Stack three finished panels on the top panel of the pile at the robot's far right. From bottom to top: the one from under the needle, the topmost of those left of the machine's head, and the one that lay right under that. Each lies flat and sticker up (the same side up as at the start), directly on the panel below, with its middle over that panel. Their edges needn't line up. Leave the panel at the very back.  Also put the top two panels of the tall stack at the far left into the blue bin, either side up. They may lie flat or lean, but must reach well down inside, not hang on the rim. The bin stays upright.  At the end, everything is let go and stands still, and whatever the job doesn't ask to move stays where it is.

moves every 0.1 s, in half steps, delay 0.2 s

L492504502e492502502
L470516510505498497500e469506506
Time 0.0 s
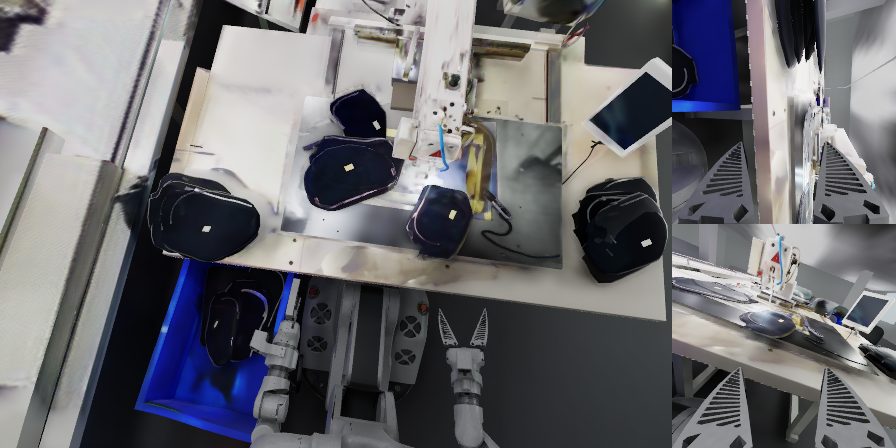C575 R591803262513534593594467499119e608755104 L464804278514536592507407535119e453769114

L432522523511496495500e439512512
L381518534515490496500e417514522
L332494545522484496500e406514529
L296464549527478499500e408512535
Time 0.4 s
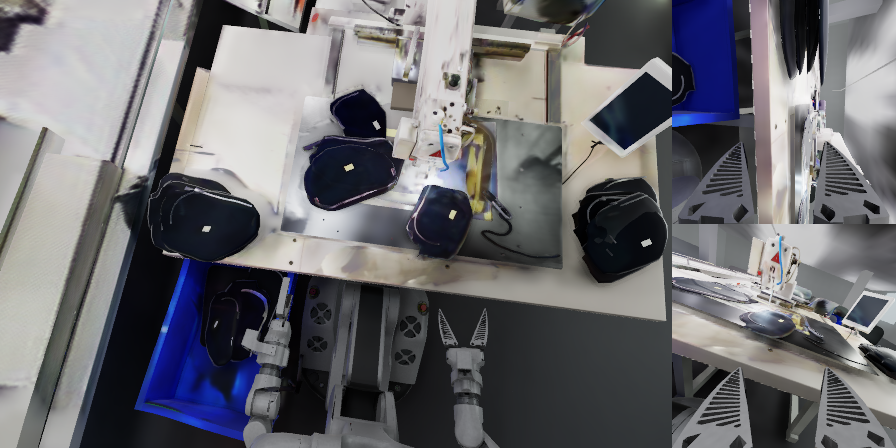C575 R591803262513534593594467499119e608755104 L452807281512531594504405531119e446770115

L289434547527476501500e417508537
L317422537525478501500e435504534
L382440524519486501500e459504524
L453476511508496500500e482502511
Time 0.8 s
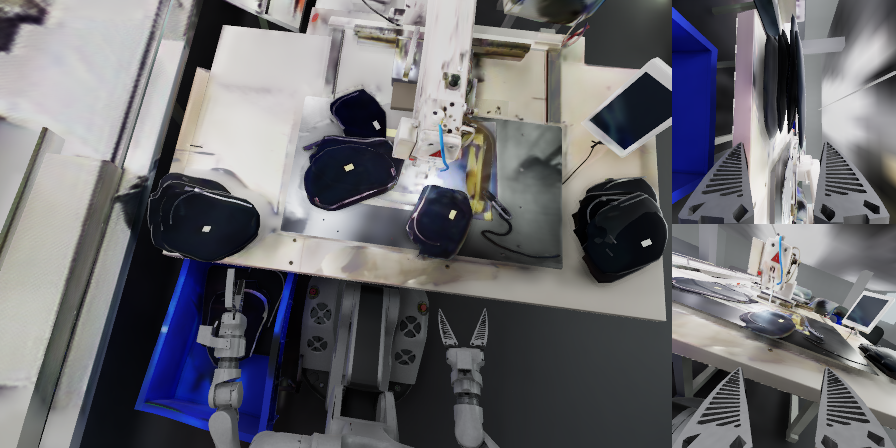C575 R591803262513534593594467499119e608755104 L412798290497513599500401513119e429771121

L490496503
hold
hold
hold
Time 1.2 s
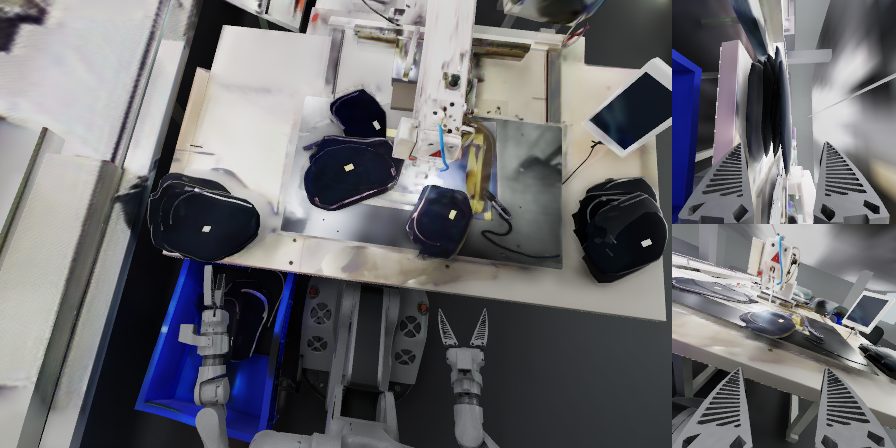C575 R591803262513534593594467499119e608755104 L401793292493507599500400507119e425772124

L500498508501500498481
L500498515500500500481
L498498517500500500471
L499500519500500500481
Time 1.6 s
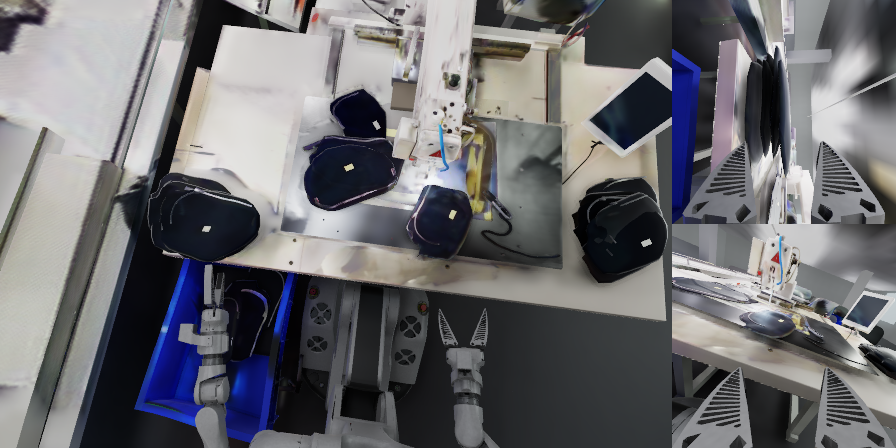C575 R591803262513534593594467499119e608755104 L401792292493507600500400507103e424772124

L499502519500500500471
L499502519500500500481
L497502519500498500479
L498502521500498500489
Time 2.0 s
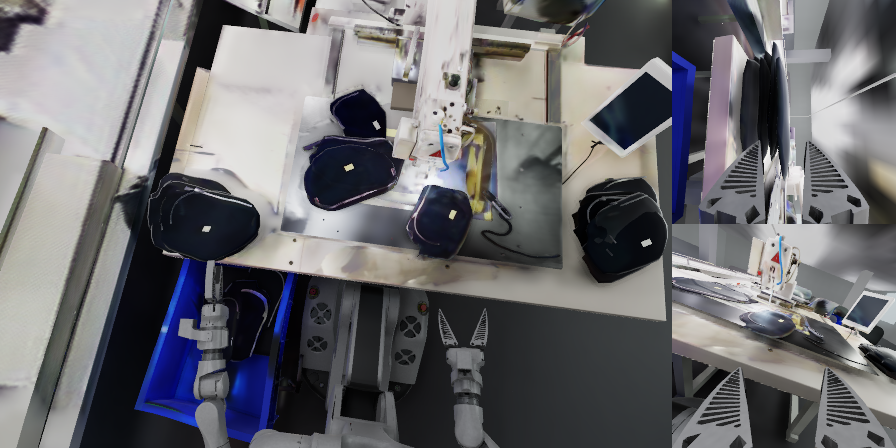C575 R591803262513534593594467499119e608755104 L401792296493507600500400507062e423774127

L499502525498500501494
L499502527
L498500530
L498502530
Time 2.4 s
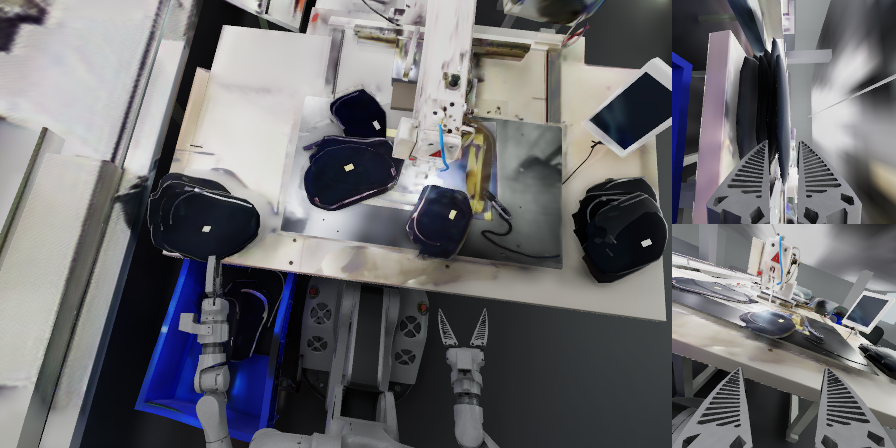C575 R591803262513534593594467499119e608755104 L400792300493507599499400507045e421777131

L498500530
L498500530
L498500517500500500485
L500500506501500502485
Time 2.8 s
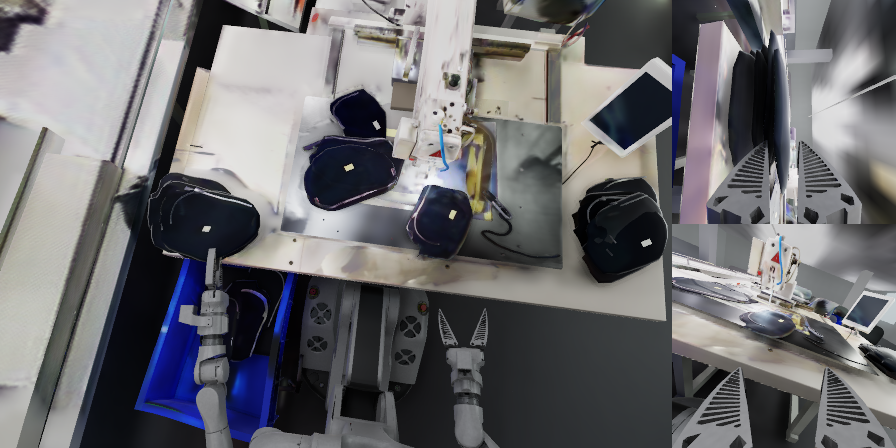C575 R591803262513534593594467499119e608755104 L400792306493507600499400507045e419780135

L500502500501500502478
L500500500500500500486
L501500502500500500478
L501500502498500501486
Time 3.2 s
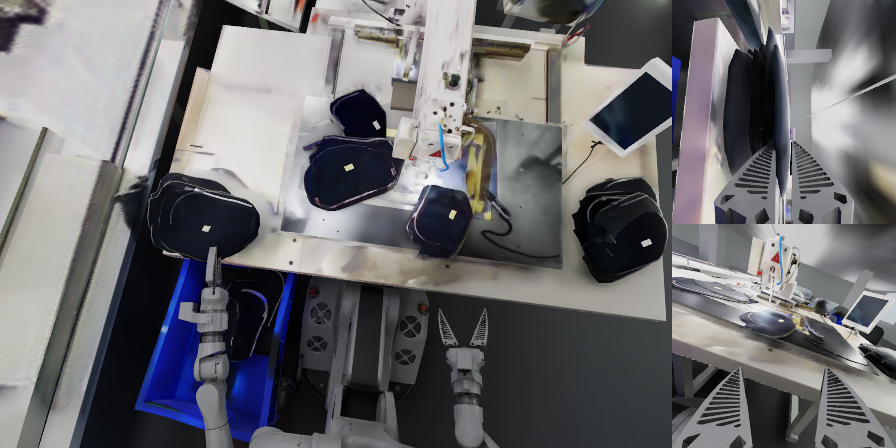C575 R591803262513534593594467499119e608755104 L400791307493507600499400506018e418781137

L501478496
L499460490
L496452464502500499500
L492454440504500501500
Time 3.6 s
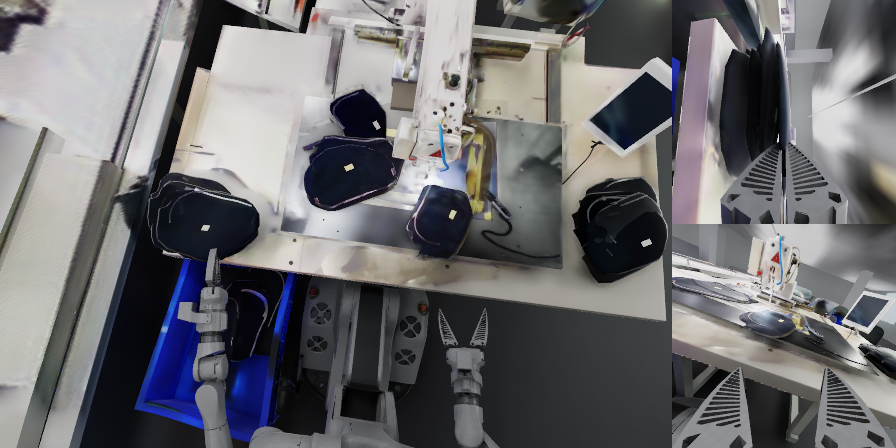C575 R591803262513534593594467499119e608755104 L400790307493507599499400507002e418780137

L492460425
L494462423
L493462421502500499498
L493462421
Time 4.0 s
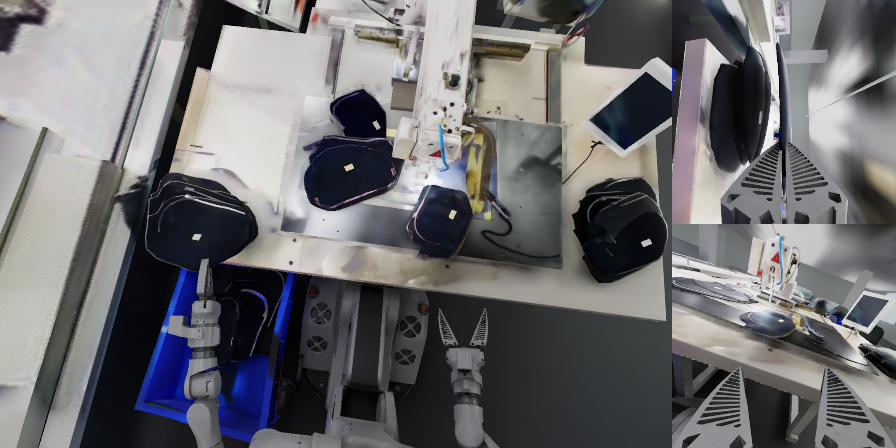C575 R591803262513534593594467499119e608755104 L398778296493505600500400505002e421772127

L495482452
L500500484
hold
hold
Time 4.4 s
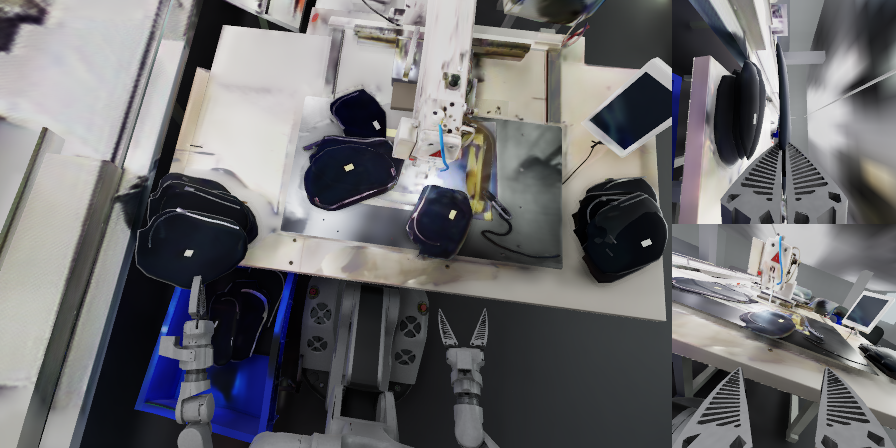C575 R591803262513534593594467499119e608755104 L396772284493504600500400504002e428762117

hold
L502506468
L500510440498502499498
L495516427494500500498
L494516448
L494516448496500499498
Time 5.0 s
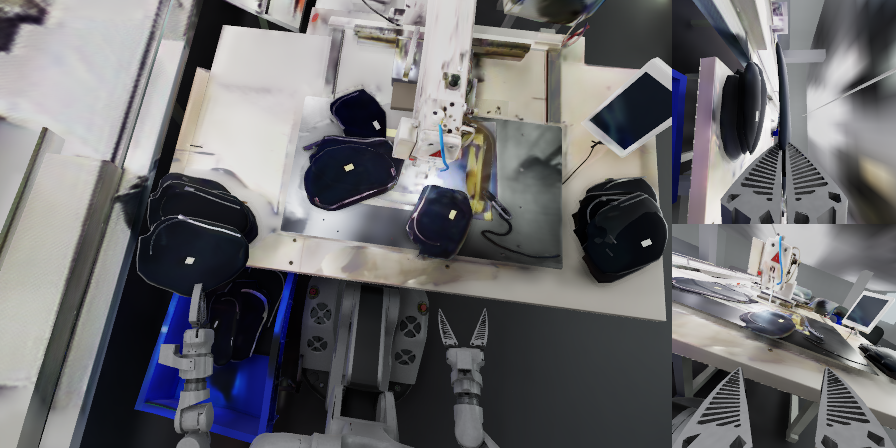C575 R591803262513534593594467499119e608755104 L397773277494504600500400504002e432758113

L495514435496502499498
L492520425494500500498
L492516448
L492518448496500499498
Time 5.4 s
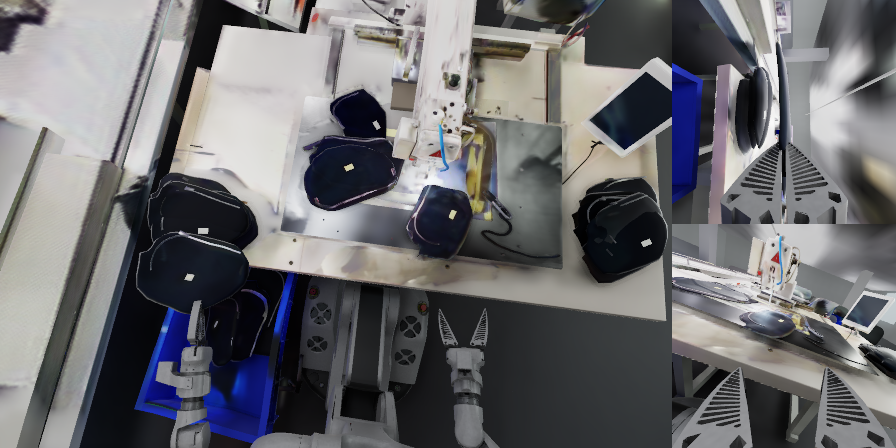C575 R591803262513534593594467499119e608755104 L397775265495507600500400507002e438749108

L495520435494502500498
L493526427492500500498e545480490
L495540435492500500498e542500495
L497556445492500500498
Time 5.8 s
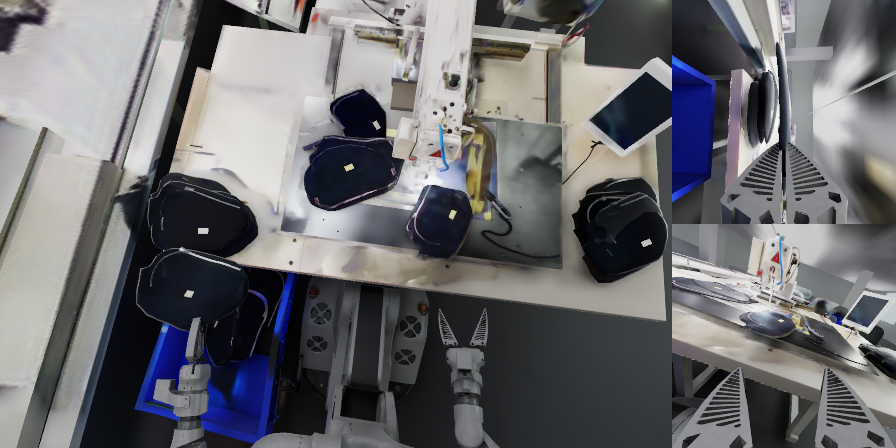C575 R591803262513534593594467499119e608755104 L396778254496509599499400509002e444742105

L496544464494500500498
L499550482492500500498
L504568493490502501498
L505570497492502500498
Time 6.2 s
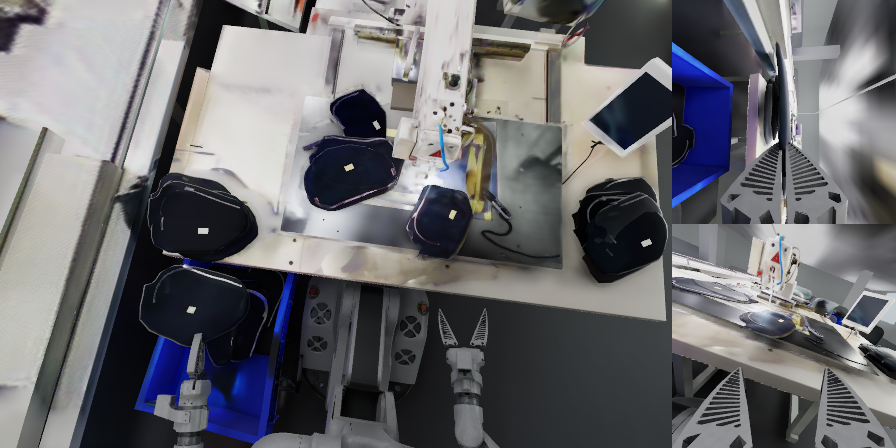C575 R591803262513534593594467499119e608755104 L396786244496515599499401515002e450742104

L505570503492502500498
L506572507492502500498
L506576509490500501498
L502552508494500500498
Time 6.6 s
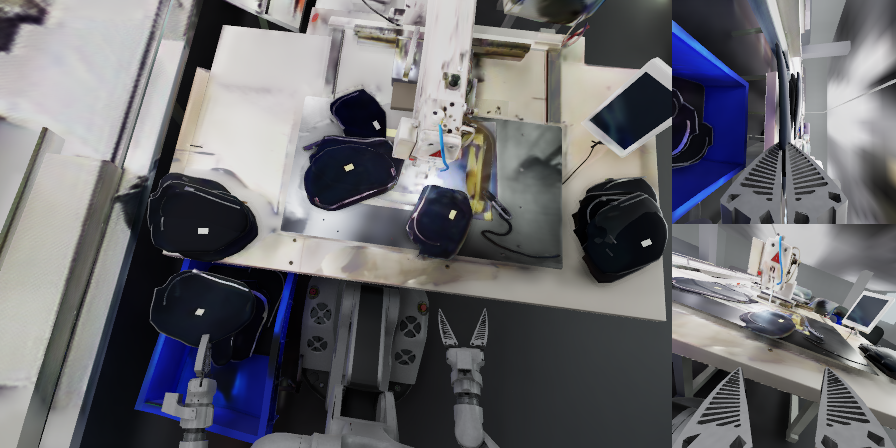C575 R591803262513534593594467499119e608755104 L397798243497520598499402520002e449746105

L500550508494500500498
L502568508492500500498
L505576509490500501498e473514507
L502550506494500502498e472500503
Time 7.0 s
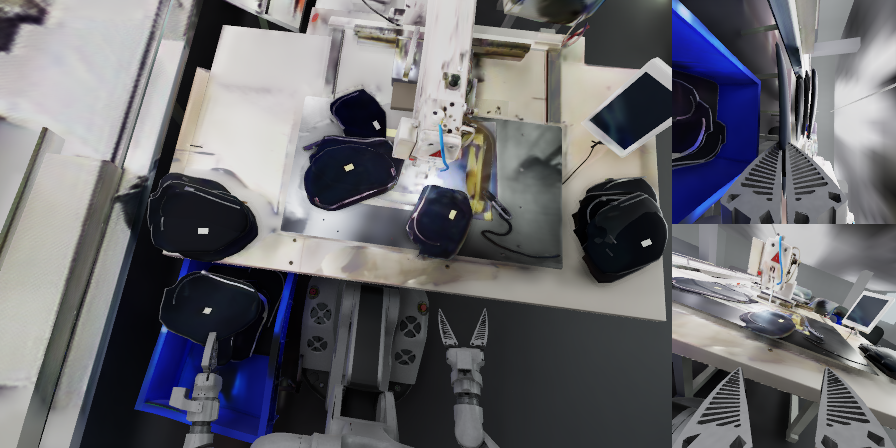C575 R591803262513534593594467499119e608755104 L398812245498526597499403526002e447751107

L499550502492502502498
L499568504490502503498
L503578510490502501498
L502552508
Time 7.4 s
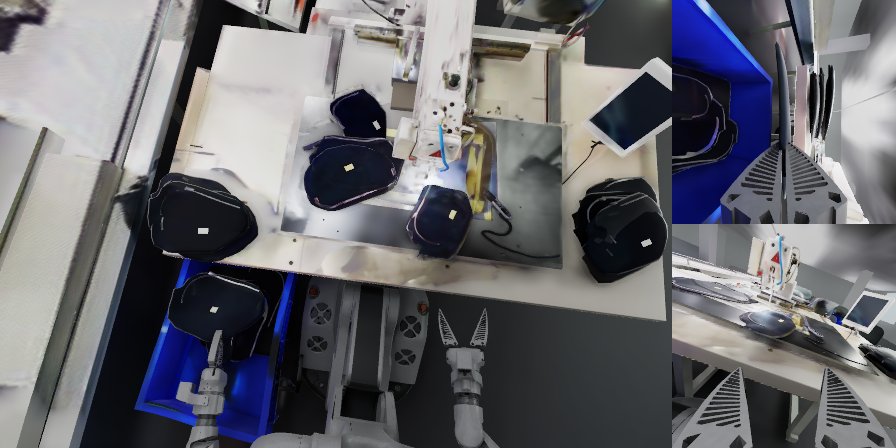C575 R591803262513534593594467499119e608755104 L399824246499531595499405531002e443754108

L501550510496500501498e474510511
L501566512494500502498e469516515
L500576508492500502498
L500550508
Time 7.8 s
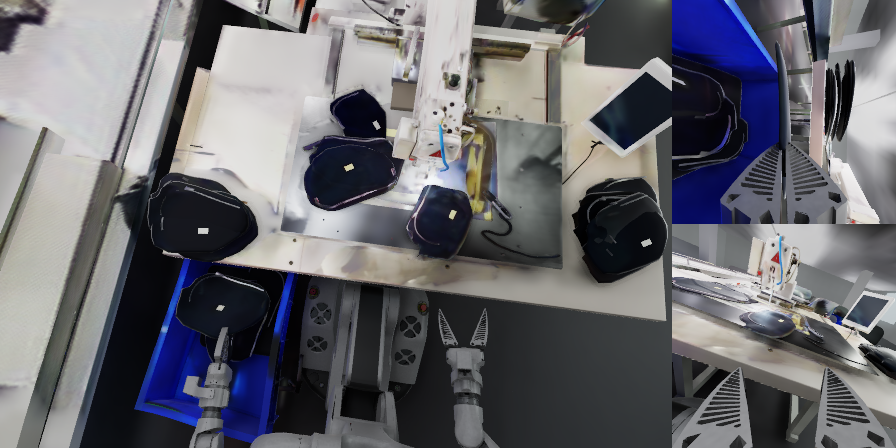C575 R591803262513534593594467499119e608755104 L400834248500534594499406534002e440758110

L501548512
L500564515e473528524
L500574516498502501498e468534527
L497548511
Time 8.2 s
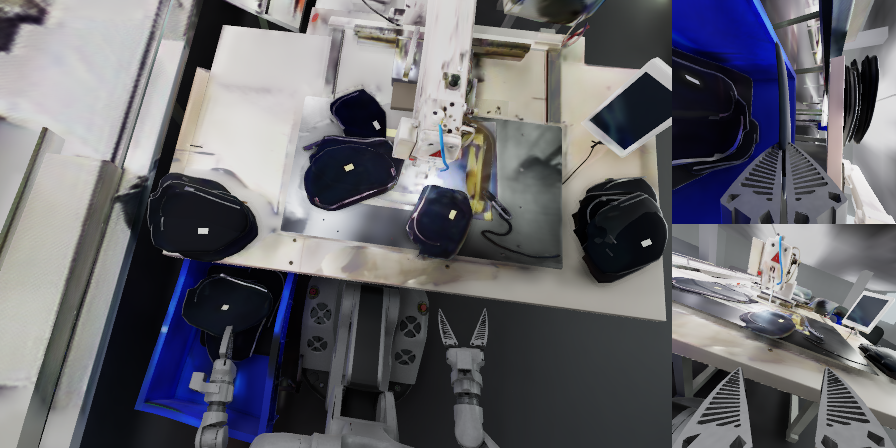C575 R591803262513534593594467499119e608755104 L401848249499537593499407537002e437764114

L500546515
L503564518
L501574520
L498548517
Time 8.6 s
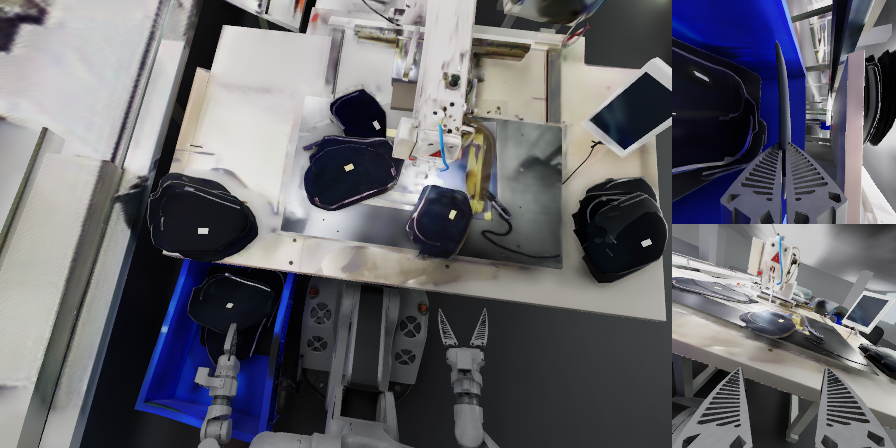C575 R591803262513534593594467499119e608755104 L401860251500538592499408538002e433769118

L498544517
L500550516
L502550516
L500540515
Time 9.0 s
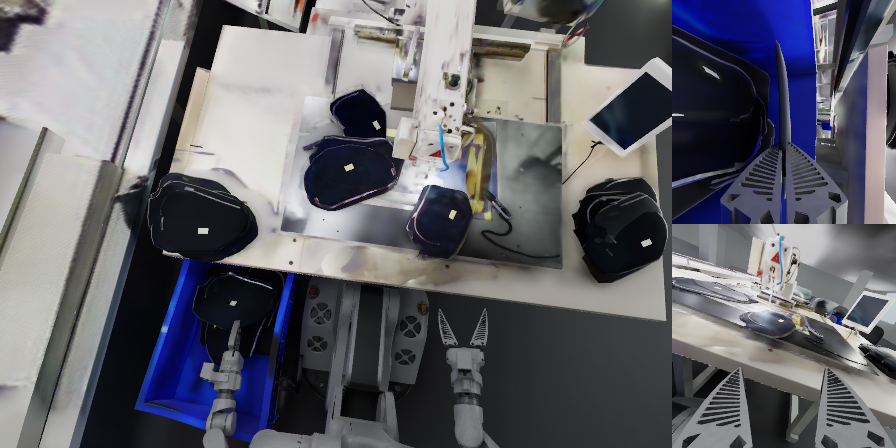C575 R591803262513534593594467499119e608755104 L401871254500538592499408538002e431776124

L499528511
L501522510
L501522510
L500520508
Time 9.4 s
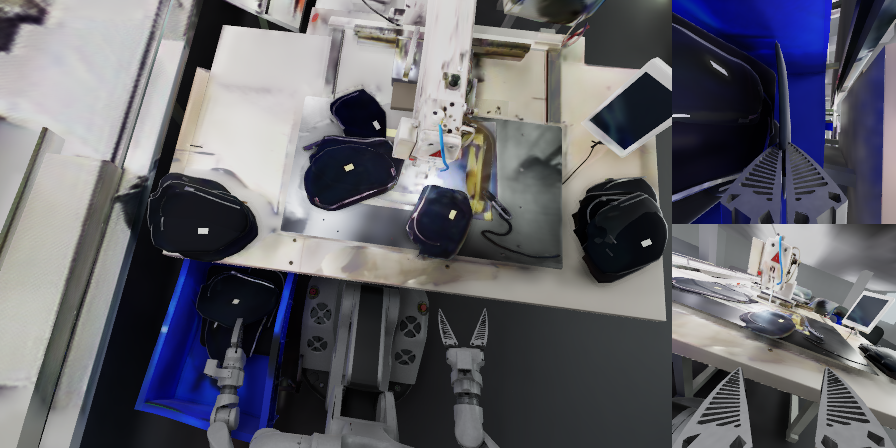C575 R591803262513534593594467499119e608755104 L402878256500538593499407538002e429781129

L500516506
L502514506
L502514506
L502512506
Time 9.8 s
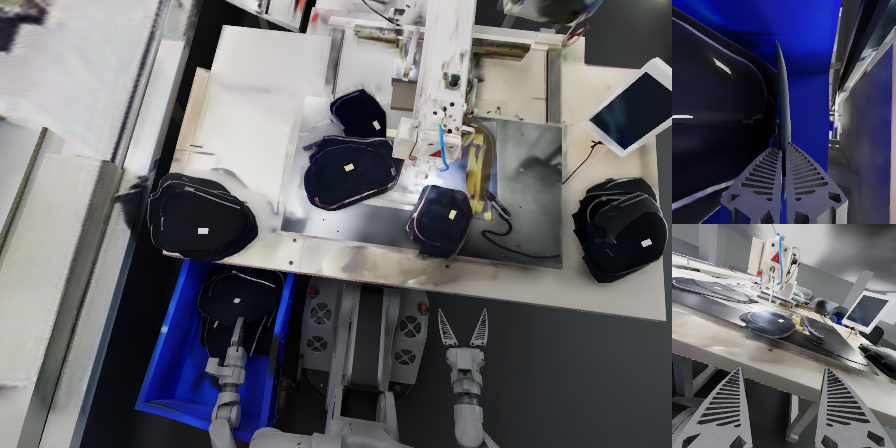C575 R591803262513534593594467499119e608755104 L402881257500538593499407538002e429783131

L502512506
L502512506
L501508504
L501504502
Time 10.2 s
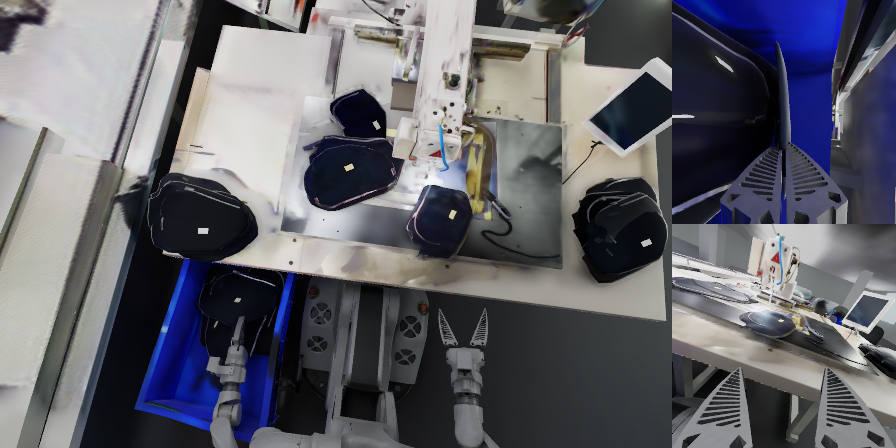C575 R591803262513534593594467499119e608755104 L402883257500538593499407538002e429784132

hold
L501504502
hold
hold
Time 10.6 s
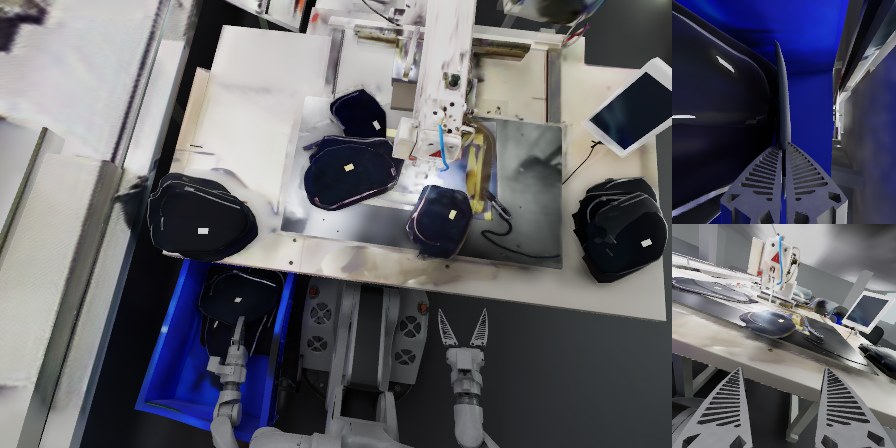C575 R591803262513534593594467499119e608755104 L402884258500538593499407538002e428784133

hold
hold
L499500498500500500527
L499500496498500501527
L501500496498500501540
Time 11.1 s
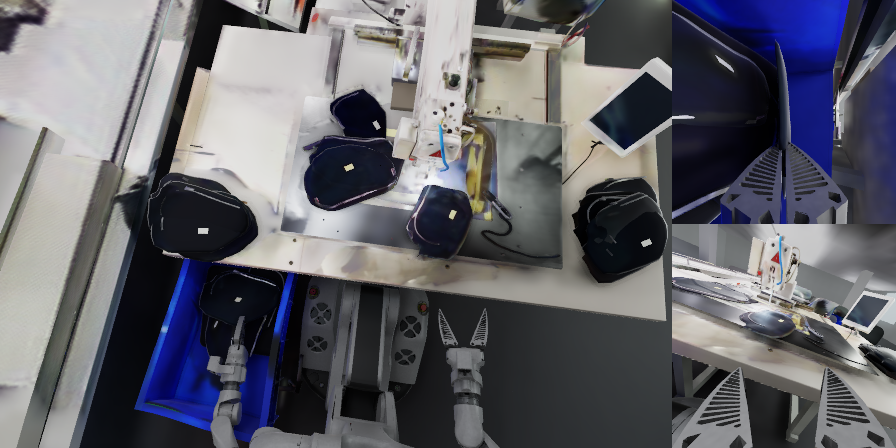C575 R591803262513534593594467499119e608755104 L402884258500538593500407538005e428784133

L498500494496498501532
L497502490496498499540
L497500490496500499535
L497490472496500499521
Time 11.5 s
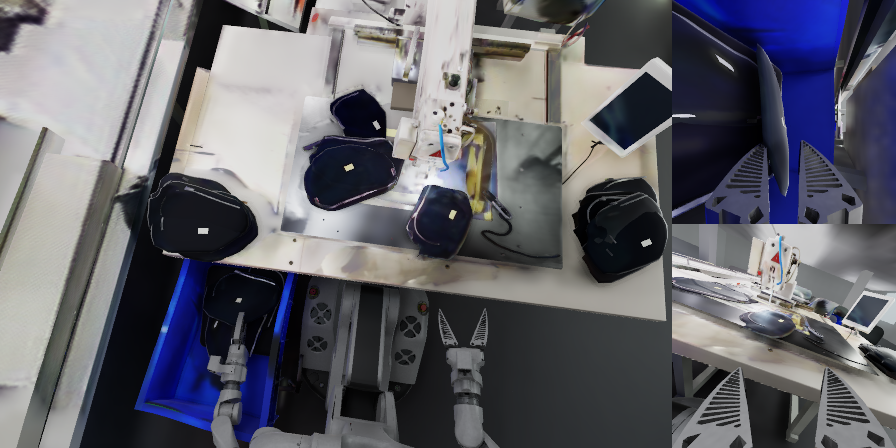C575 R591803262513534593594467499119e608755104 L402884258500540592500408540056e429784132

L498478453496498499507
L499454449498498499493
L499432457502500499493
L493410473506500498480
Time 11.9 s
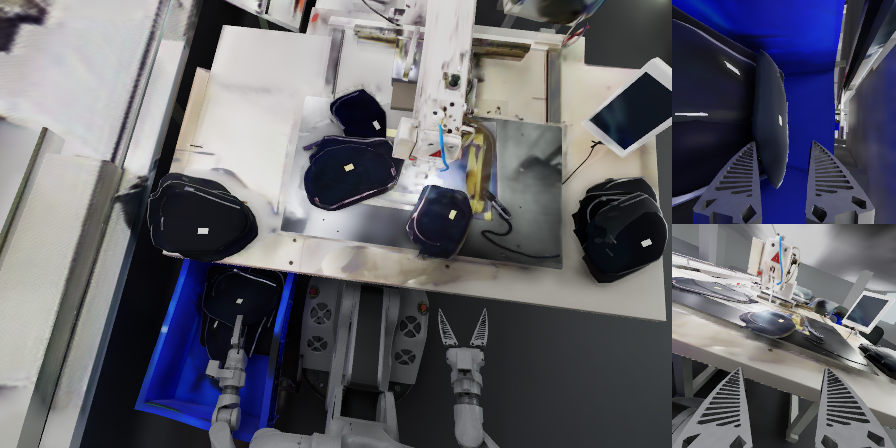C575 R591803262513534593594467499119e608755104 L402881253500542591501409542081e430780128

L490396484508498498485
L476398504510496499489
L462404521510496499500
L450408536510496499493
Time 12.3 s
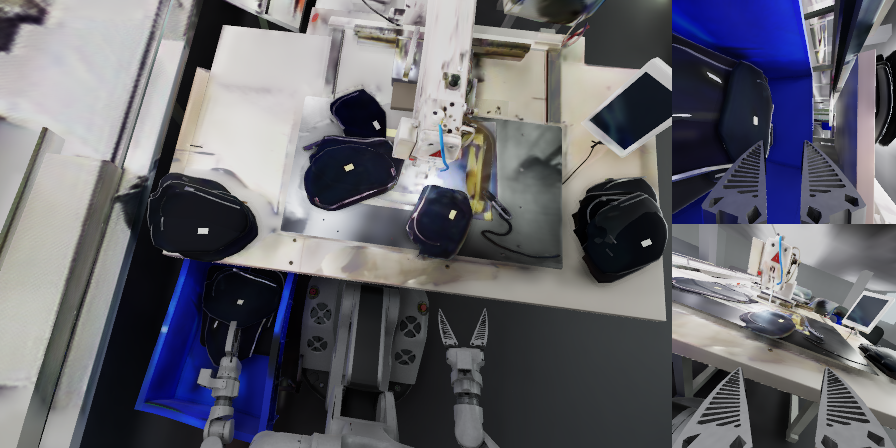C575 R591803262513534593594467499119e608755104 L401865249500538592500408538059e432771120

L446412544510496499500
L445412548511496501494
L446410552511498501500
L444408554512498499494
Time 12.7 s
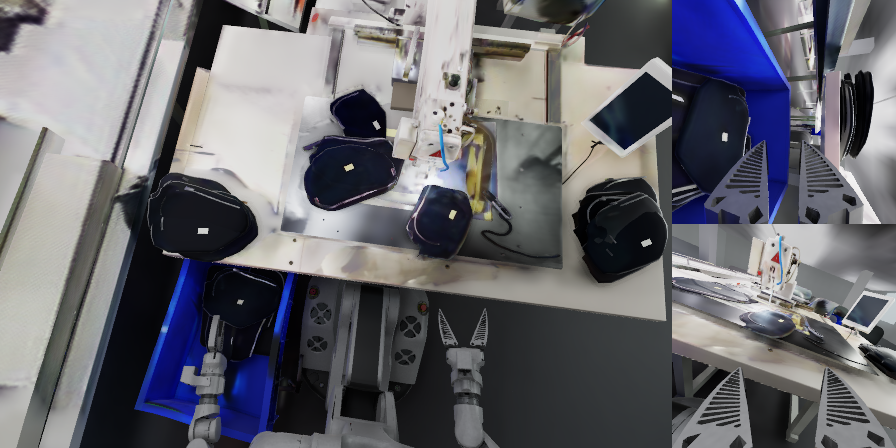C575 R591803262513534593594467499119e608755104 L389844256495531595499405531051e429767119

L444410554512496499495
L449412557511498501493
L450412561511498501500
L457414572513500501500
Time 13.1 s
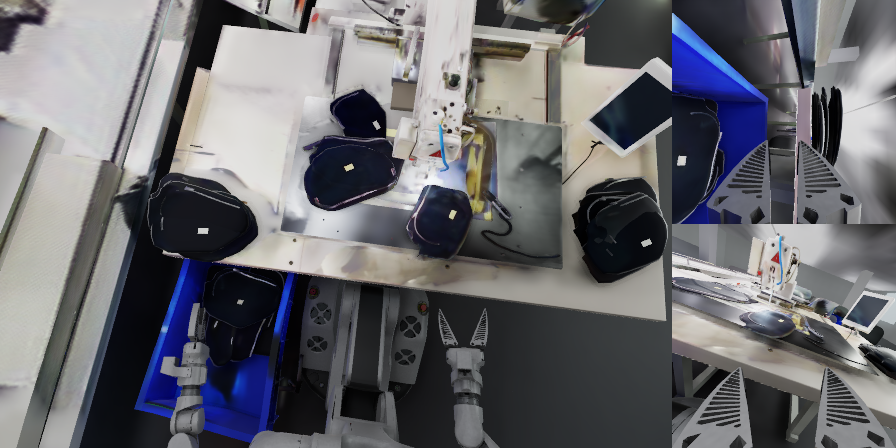C575 R591803262513534593594467499119e608755104 L377827266493524597498403523043e423767122

L463416578513502501500
L465420584513504501500
L468422589513504501500
L471422593513506501500
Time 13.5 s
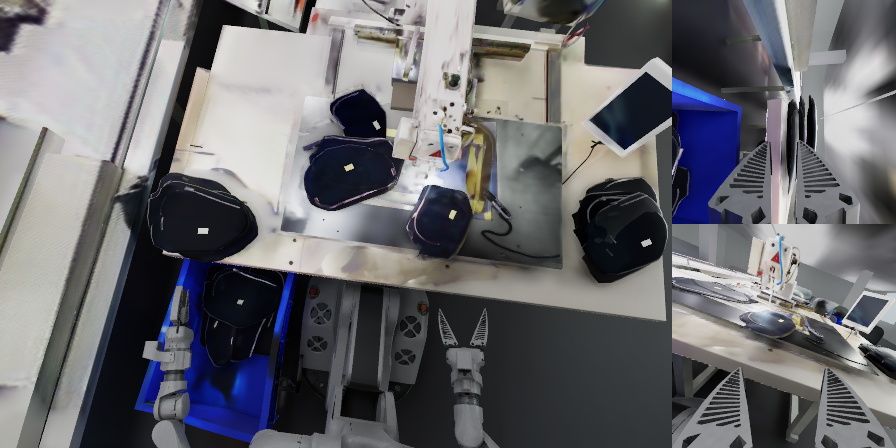C575 R591803262513534593594467499119e608755104 L368811281493516598499401516040e415768129

L471420593515506500500
L484448556508504500500
L499478521
L501494502
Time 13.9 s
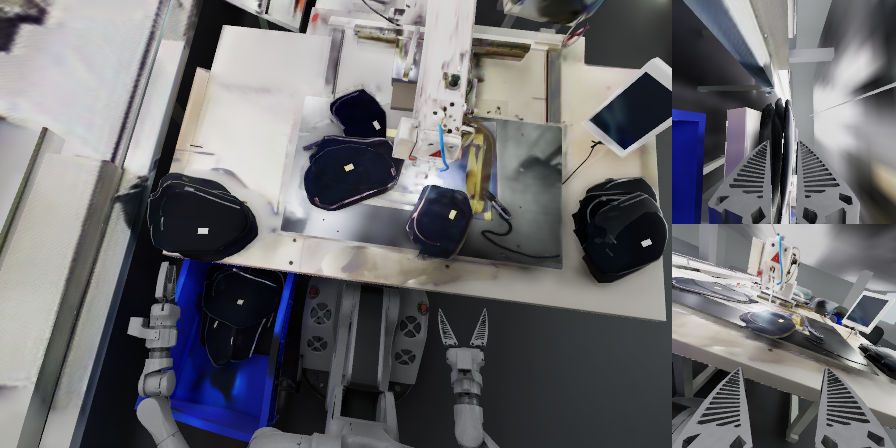C575 R591803262513534593594467499119e608755104 L362797297496508600500400508040e405770140

L500496500
L500496500
L499496498
hold
hold
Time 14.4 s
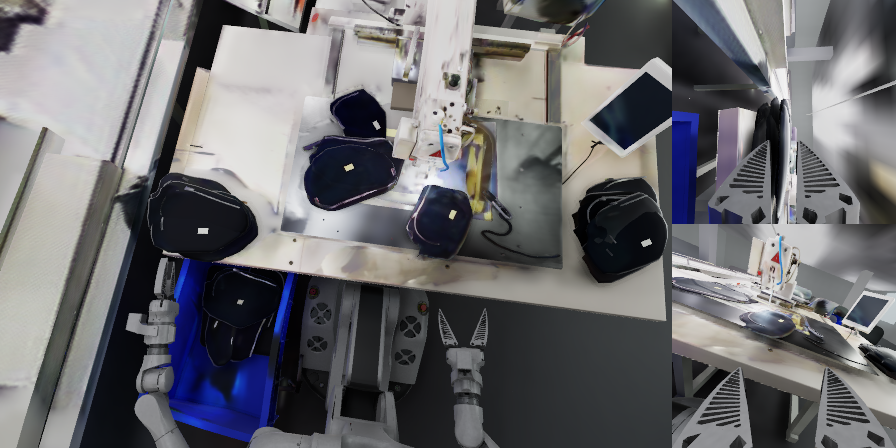C575 R591803262513534593594467499119e608755104 L362796299496507600500400507040e404770142

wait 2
L498500521
L497500542
L499498548
L497496544
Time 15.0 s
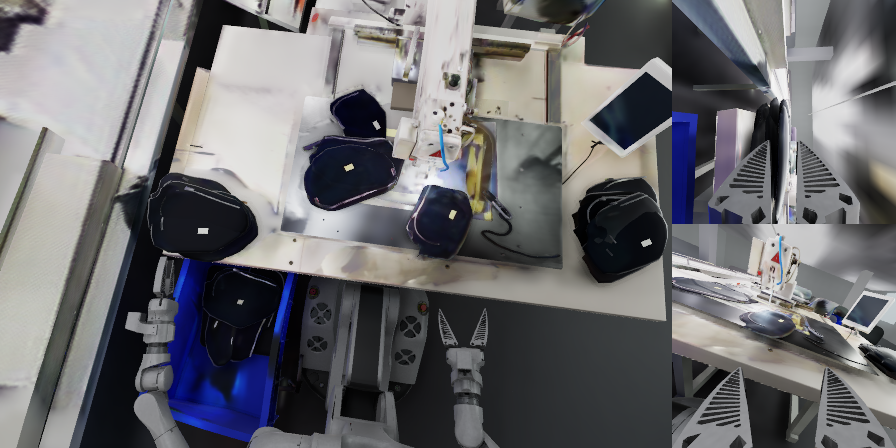C575 R591803262513534593594467499119e608755104 L362796301496507600500400507040e403770143

L498498538
L499498535
L499500535
L499500535
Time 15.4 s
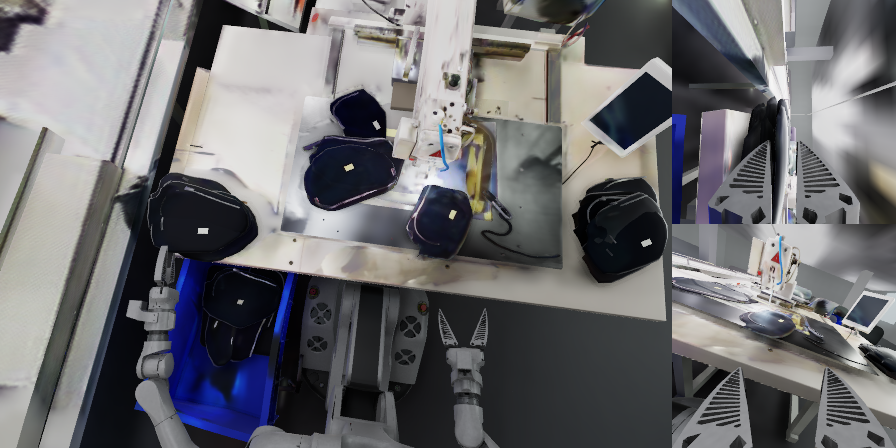C575 R591803262513534593594467499119e608755104 L361795309497507600499400507040e401772149

L498498521500500500486
L498498509501500502486
L501498502501500502481
L501498502500500500488
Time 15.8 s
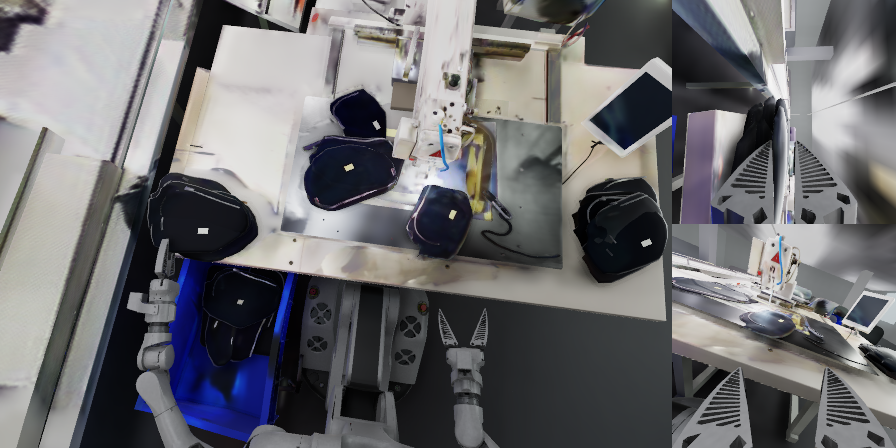C575 R591803262513534593594467499119e608755104 L361795314497507600499400507028e399773154

L501498502500500500481
L501498502500500500486
L501478496501500502490
L499458490501500502491
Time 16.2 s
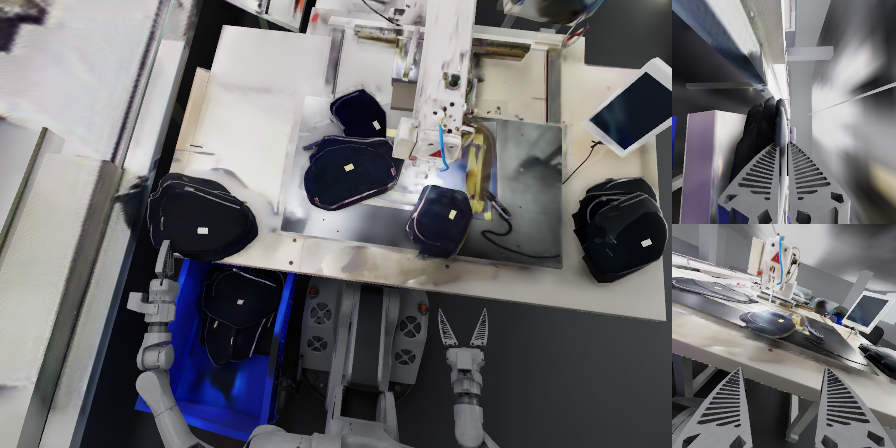C575 R591803262513534593594467499119e608755104 L361795314497507600499400507010e399773153

L496450464500500500492
L492458440500500500492
L493464427502500499492
L494466423
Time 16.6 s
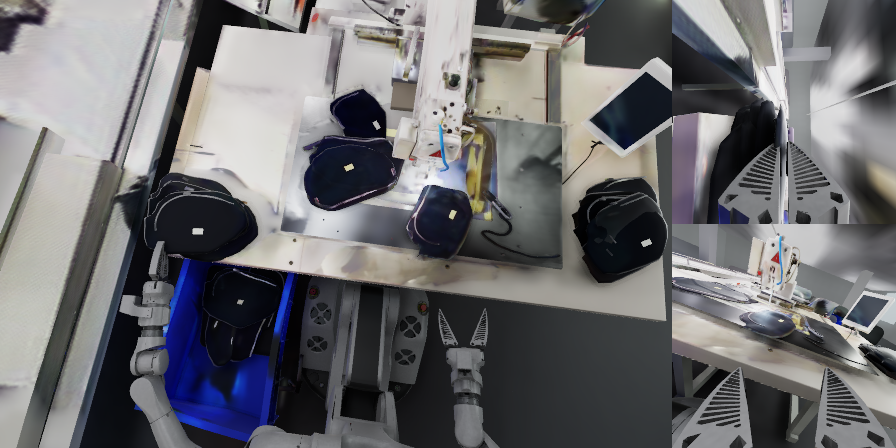C575 R591803262513534593594467499119e608755104 L360785310496506600500400506009e400770149

L493466421502500499492
L493466421
L498482453
L502500483
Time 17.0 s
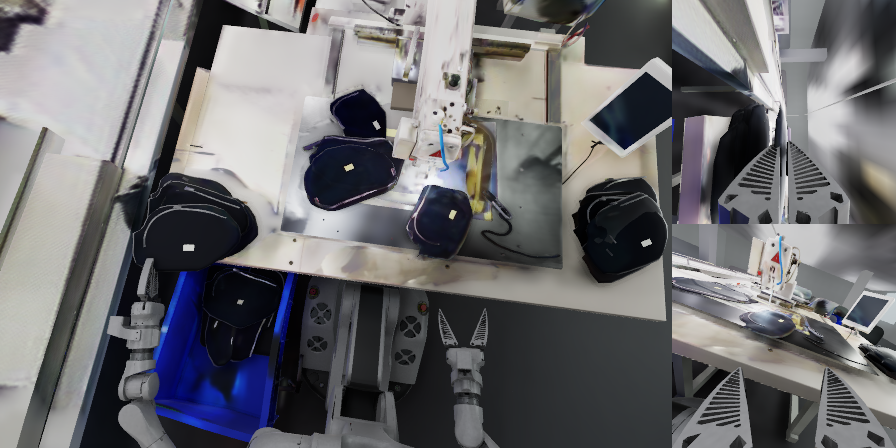C575 R591803262513534593594467499119e608755104 L358776295496503600500400503008e404766139

L503504497
L504502499
L504502499
hold
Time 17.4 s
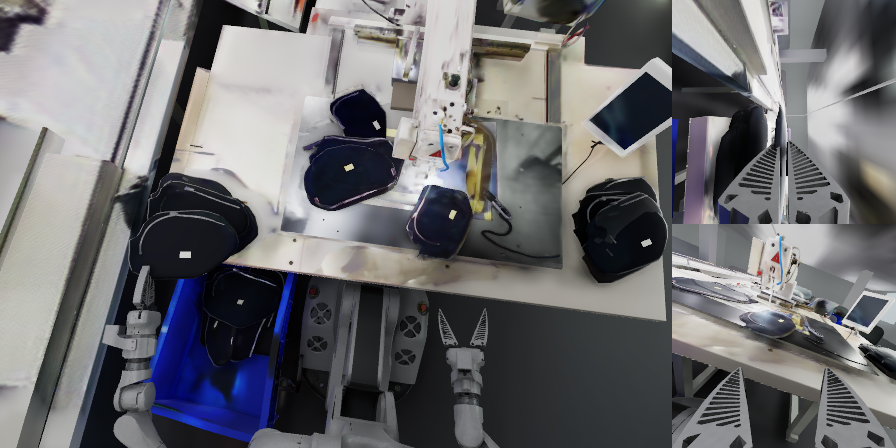C575 R591803262513534593594467499119e608755104 L358775291496504600500400504008e406764134

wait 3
L504506470
L507512440498498501492
L505514426496494499492
L503510451
L503510451496498501492
L506510438496498501492
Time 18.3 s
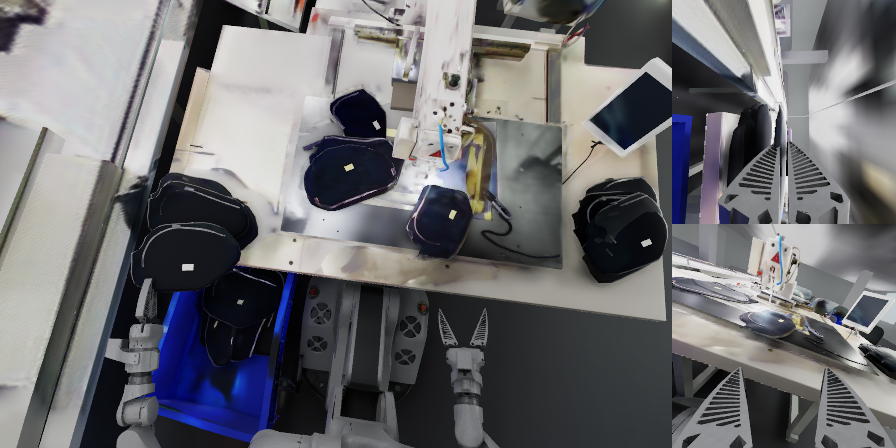C575 R591803262513534593594467499119e608755104 L359777281495505600499400505008e411762128

L505514426496496499492
L503510451
L503508451498496501492
L506510438496496501492
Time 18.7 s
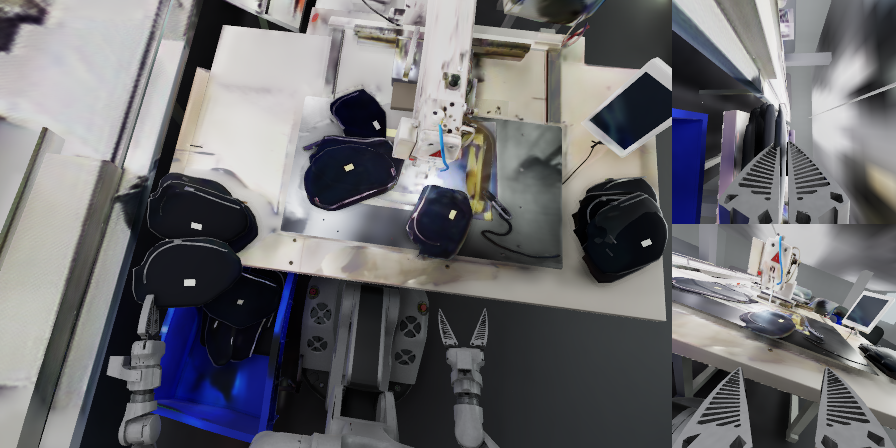C575 R591803262513534593594467499119e608755104 L361780270493508599499400508008e418759121

L505516426494496502492
L508532431494496500492
L510546439492496500492
L509538456492496500492
